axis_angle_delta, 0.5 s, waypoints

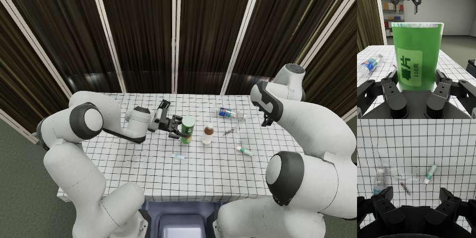R 456 -402 276, 0 0 -100, -100 7 0, 85. L 450 -30 154, -14 -97 -22, -99 14 3, 65. Camera -107 29 1114, 55 -1 -84, 1 -100 2

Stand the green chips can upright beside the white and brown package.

right position: 0.0 0.0 0.0; gripper: 8.5
left position: 1.3 -0.7 -3.2; rotation: -0.71 -0.50 -0.49 2.3; gripper: 2.5
